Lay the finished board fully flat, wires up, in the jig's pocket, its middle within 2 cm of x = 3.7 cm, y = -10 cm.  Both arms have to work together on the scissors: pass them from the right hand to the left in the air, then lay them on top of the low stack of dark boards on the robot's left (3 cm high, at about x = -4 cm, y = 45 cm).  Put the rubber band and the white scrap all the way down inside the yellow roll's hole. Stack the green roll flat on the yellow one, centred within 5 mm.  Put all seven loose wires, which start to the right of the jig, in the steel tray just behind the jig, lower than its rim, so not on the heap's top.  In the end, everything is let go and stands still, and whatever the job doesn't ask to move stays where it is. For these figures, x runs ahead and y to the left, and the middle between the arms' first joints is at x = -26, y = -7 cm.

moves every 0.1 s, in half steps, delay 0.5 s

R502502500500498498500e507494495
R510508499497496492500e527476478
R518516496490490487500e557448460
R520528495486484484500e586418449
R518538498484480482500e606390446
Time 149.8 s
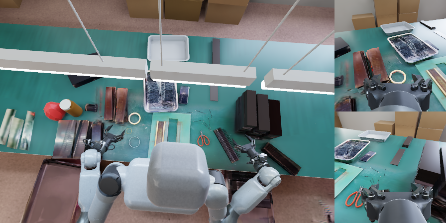C571 R618795308484559580597494524090e569777185 L422798325534557575592497461090e404753180

R507554495480476484500e619366454
R497568494478474487500e628348475
R487584490477474491500e629340501
R475600481475478495500e623342530
R468610472474482499500e612356556
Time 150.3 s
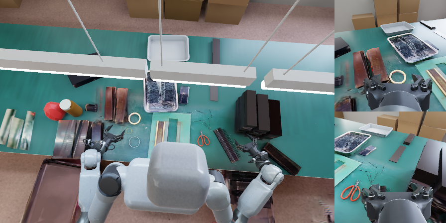C571 R622799309484564575593485532090e583763179 L422798325534557575592497461090e404753180

R463614460472484502500e599376576
R464610454474488503500e582402586
R468598452476492503500e563428583
R474578455480496503500e545452569
R482548470488496502500e526472545
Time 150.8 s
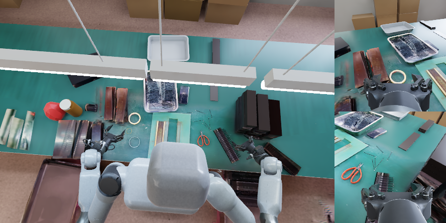C571 R619817309477575562586485550090e610731179 L422798325534557575592497461090e404753180

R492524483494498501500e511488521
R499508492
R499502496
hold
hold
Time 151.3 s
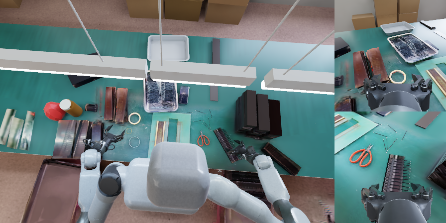C571 R612837301472583548583496555090e624713194 L422798325534557575592497461090e404753180

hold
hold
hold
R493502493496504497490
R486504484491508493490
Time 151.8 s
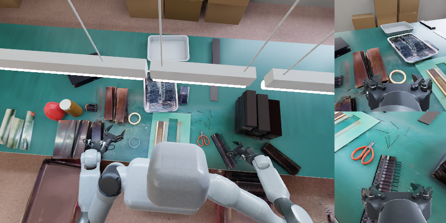C571 R612838300472584547583496556090e625712196 L422798325534557575592497461090e404753180

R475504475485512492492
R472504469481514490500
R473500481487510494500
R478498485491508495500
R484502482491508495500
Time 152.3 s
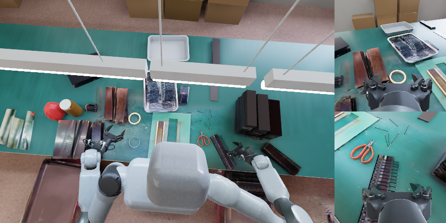C571 R611839298476586545585496553082e625712195 L422798325534557575592497461090e404753180

R482502484491508495500
R484502486492506497500
R485500492494504499500
R494500497e508486515
R494500499498502498500e511482519
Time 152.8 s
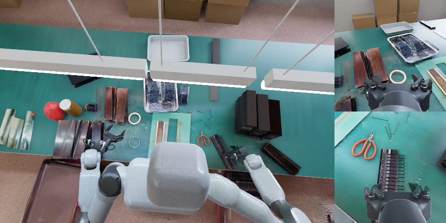C571 R607840292486592536589496545080e624711193 L422798325534557575592497461090e404753180

R493502493496502497500
R489502489494504497500
R489502491494504497500
R492500497e509486519
R494498503e508484517
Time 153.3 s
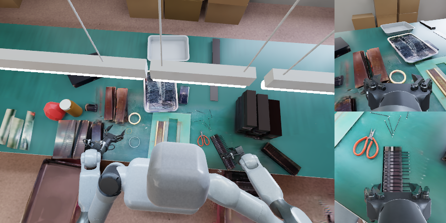C571 R605841290490594532591496541080e624710194 L422798325534557575592497461090e404753180

hold
hold
hold
hold
R498504502
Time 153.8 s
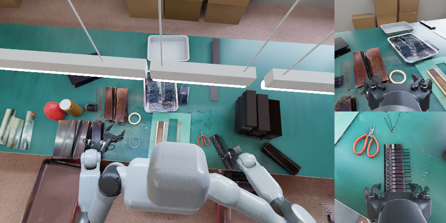C571 R604841288493596529592495538080e626708197 L422798325534557575592497461090e404753180

R500508502
R500510498
R502512500
R500512500e509490523
R500510500e509486525
R501512496
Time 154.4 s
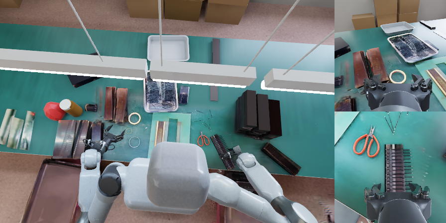C571 R603842288493596529592495539080e627707199 L422798325534557575592497461090e404753180

R501514496
R502512498
R499508496
R502506498
R502506498
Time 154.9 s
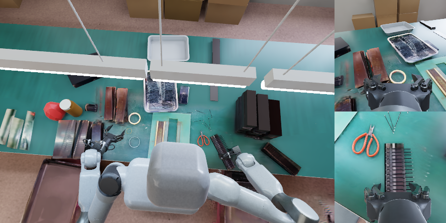C571 R603844289493595529592495539080e628706202 L422798325534557575592497461090e404753180

R502506498e504492514
R500504498e504490514
R502506498
R502506498
R502504500
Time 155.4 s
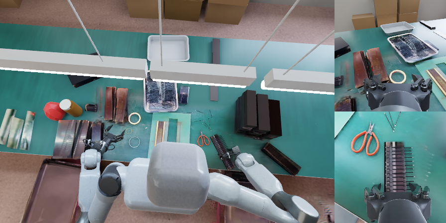C571 R603846289493596529592495539080e629706204 L422798325534557575592497461090e404753180

R502504498
R501506496
R501506496
R501506496
R502506498
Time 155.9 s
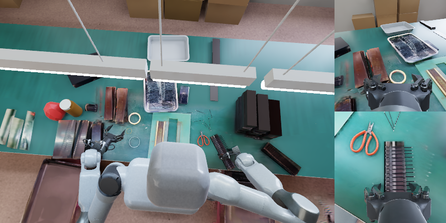C571 R603846289493595529592495539080e630705206 L422798325534557575592497461090e404753180

R502506498
R500500500
R500500500
hold
R500498500
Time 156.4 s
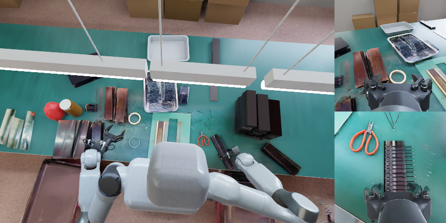C571 R603847289493595529592495539080e630705207 L422798325534557575592497461090e404753180

hold
hold
hold
hold
hold
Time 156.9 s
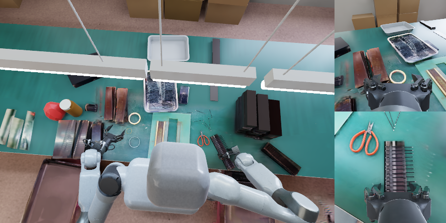C571 R603847289493596529592496539080e630706207 L422798325534557575592497461090e404753180

R504496498502500500472
R503492496502500502472
R501496496500500502480
R502500498500500500489
R500484498500500500488
R500468498500500500488
R494452503
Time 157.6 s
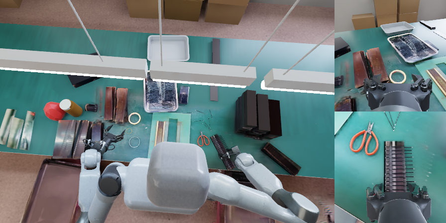C571 R603846289492595529592495539064e630705206 L422798325534557575592497461089e404753180

R489444506
R483452506e490478483
R481464507e496478497
R488486500
R496496499
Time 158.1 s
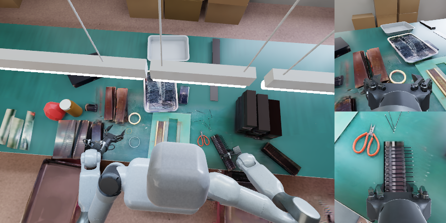C571 R603841288492596529592496539065e628704202 L422798325534557575592497461089e404753180

hold
hold
hold
hold
hold
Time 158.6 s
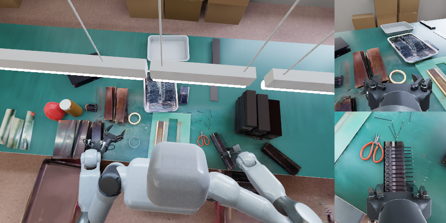C571 R600834290492595529592496539065e627701199 L422798325534557575592497461089e404753180

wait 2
R476502505500504500490
R455504512500508500490
R428504519500506502490
R422502524500506502490
R417502525500508502490e528518573
R417504525500508502490e527518585
R414506519500504502490
R416506519500504502490
R416504519500506502490
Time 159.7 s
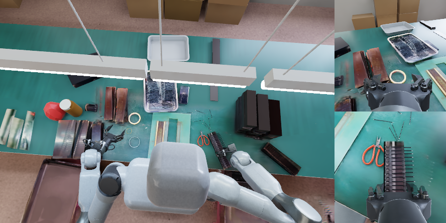C571 R591834292496595529595495531065e629704206 L422798325534557575592497461089e404753180

R416502523500506502490
R414504521500506502490
R416504523500506502490
R414506517498504502490
R414504521500504502490
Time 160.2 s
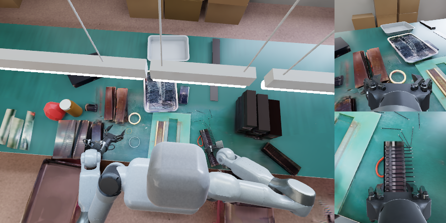C571 R575836297499595530598494521065e634710226 L422798325534557575592497461089e404753180

R414504521500506502490
R416504521500506502490
R416504521500506502490
R416504521500506502490
R416504521500506502490
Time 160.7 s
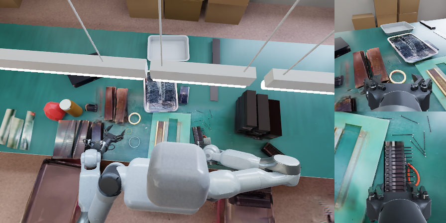C571 R559836302502595530599494512065e633718251 L422798325534557575592497461089e404753180

R418504521502506502490
R418504521502506502490
R420504518500506502490
R443502513e449510555
R453502512500504502490e452500551
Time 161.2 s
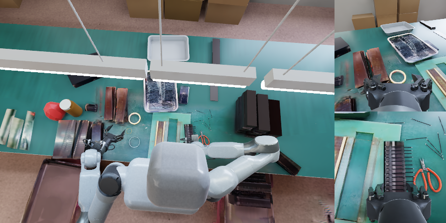C571 R540838307505596529600495501065e621730278 L422798325534557575592497461089e404753180

R459500513
R458500516502504500490
R463500513
R471500508e464488537
R476500505500502502490e466478537
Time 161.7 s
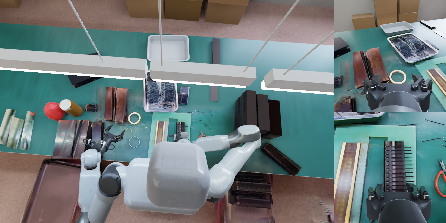C571 R526839310506596529600495494065e607738293 L422798325534557575592497461089e404753180

R481498511
R483498508
R487500506500502500490e473484526
R487500506e471478528
R487498510
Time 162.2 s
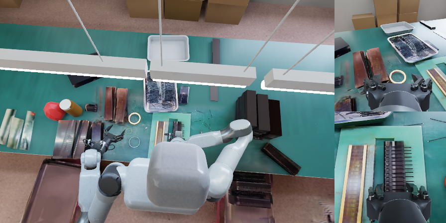C571 R519839312507596529600496491065e599738300 L422798325534557575592497461089e404753180

R487498508
R492498503e482488516
R496498502e486486514
R499498504
R496498502
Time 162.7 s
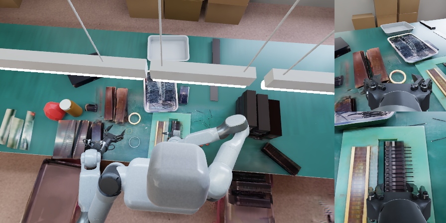C571 R516839313507596528599496490065e594734305 L422798325534557575592497461089e404753180

hold
hold
hold
hold
hold
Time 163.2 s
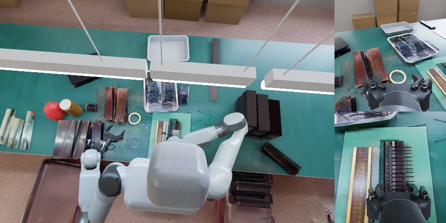C571 R515839314507596528599496490065e592732307 L422798325534557575592497461089e404753180

R494508501
R488516502
R486518498
R487516496e472494518
R492514497e474488517
R496510502
R496510502
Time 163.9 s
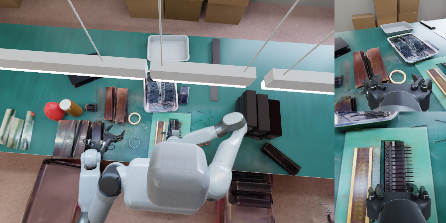C571 R514840314507595529599496490065e590732308 L422798325534557575592497461089e404753180

R496510501
R496512499
R498510496e487496508
R499506496e489492507
hold
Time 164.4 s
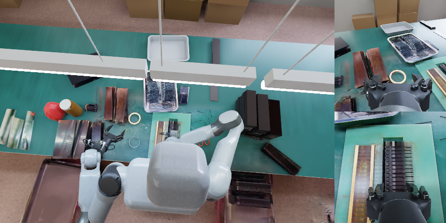C571 R512843314507595529599496490065e586732310 L422798325534557575592497461089e404753180

hold
hold
hold
R500500500500502500514
R500500500500502500511
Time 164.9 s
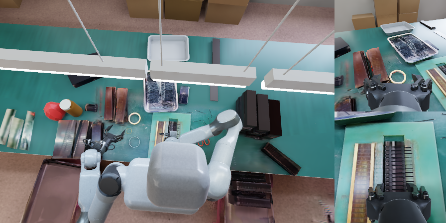C571 R512845314507595529599496490065e584732311 L422798325534557575592497461089e404753180

R500500500500500500509
hold
hold
hold
hold
R498474500
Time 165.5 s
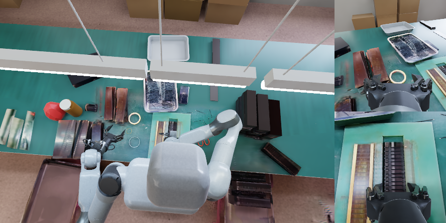C571 R512845314508595529599495489074e585731312 L422798325534557575592497461089e404753180

R498450500
R502440502500500500466
R502444504502502500465
R504466503502502498474e497468508
R502488502500500498492e495478507
R504498501
R506500499
R506502499
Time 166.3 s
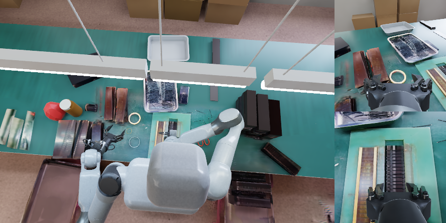C571 R511835314507595529599496490048e586727312 L422798325534557575592497461089e404753180

R506502499
hold
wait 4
L502512500495504505460
L504526499489508507460
L508542499483514512460
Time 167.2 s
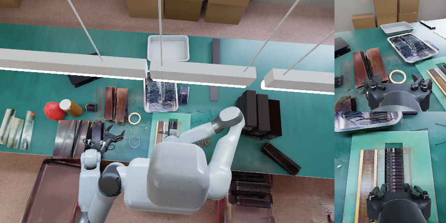C571 R512834314507595529599496490040e585724313 L422798325534557575592497461089e403753181

L510554499478518517460e401470557
L512560498476518519472e361432583
L511564494474520519485
L511570489470522520500
L507568491472520520500e375380668
L507568489473520522500
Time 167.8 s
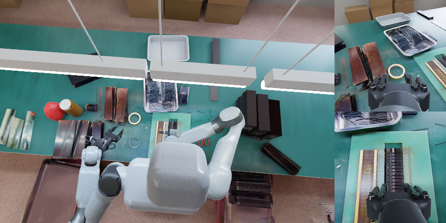C571 R512834314507595529599495490040e585724313 L423806325534568565588500453035e390748190

L507568491473522522500
L507564493474520519500
L502556498478518519500
L498540498486512514500
L496532501487510512500
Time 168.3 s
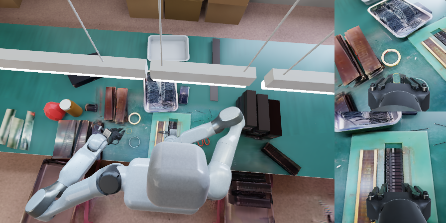C571 R512834314507595529599495490040e585724313 L426820324531584544580502440020e361727219

L499532496487508510500
L500528500489510509500
L500522498491508507500e533462584
L500516500495504505500e534462574
L494510501
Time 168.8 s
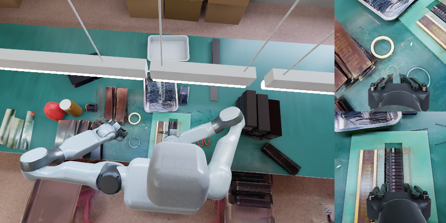C571 R512834314507595529599495490040e585724313 L428833322523594523571500429020e356708261

L496510501497502504500
L500510500495504505500e531476550
L500512502495504505500e536472558
L496512502497504504500
L496510501497504504500
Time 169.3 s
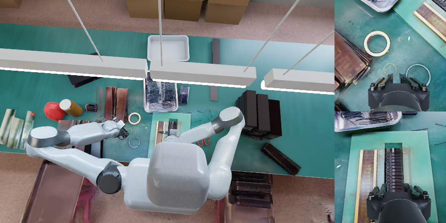C571 R512834314507595529599495490040e585724313 L428838322519597514566498425020e364698283

L500506498e520486528
Le516486518
hold
hold
hold
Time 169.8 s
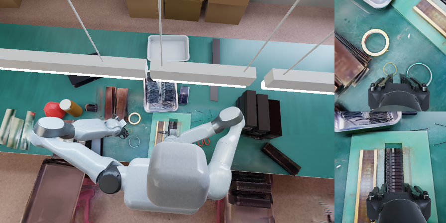C571 R512834314507595529599495490040e585724313 L428841321516598510564497423020e369694292

hold
L501504504
L502508504
L504512501
L504508501e521488525
L504508501e526486529
L500510502
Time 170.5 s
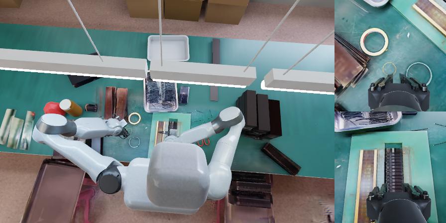C571 R512834314507595529599495490040e585724313 L428841322515598510564497423020e372693296

L500512500
L502510500
L504508503
L504510503e516498518
L504510501e517498520
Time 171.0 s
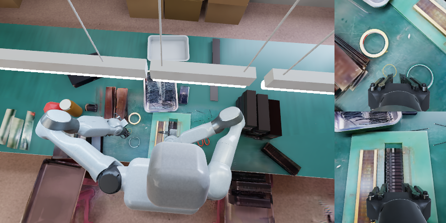C571 R512834314507595529599495490040e585724313 L429843323515598510564498423020e375693300

L500510498
L502510498
L504510499
L504510503
L502510502
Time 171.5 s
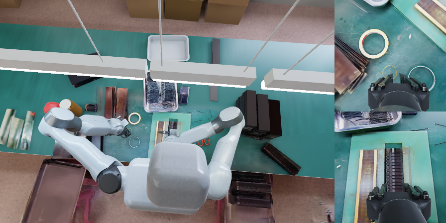C571 R512834314507595529599495490040e585724313 L430846324516598510564498423020e377693303

L502506500
L504504498
L504504499
L502504500
L502504500
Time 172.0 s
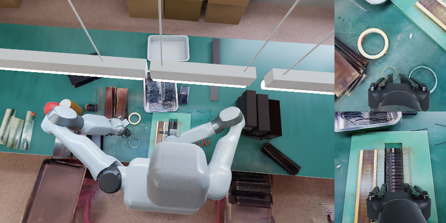C571 R512834314507595529599495490040e585724313 L430848324515598510564498423020e379694305

L502506498
L502506498
L500500500
hold
L500498500
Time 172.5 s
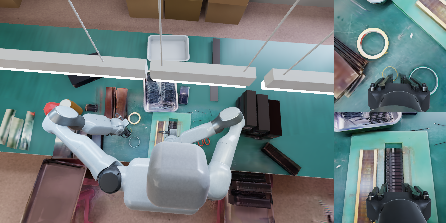C571 R512834314507595529599495490040e585724313 L430849324515598510564498423020e379695305

hold
hold
L501502494
L501502492
L501502492500500500491
L501504492500500498491
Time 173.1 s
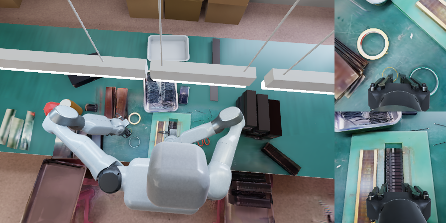C571 R512834314507595529599495490040e585724313 L431849324515598510564498423020e379695305

L501504494500500498482
L499506496498500500487
L500504498498500500495
hold
L500484498
L500464498
L502456500
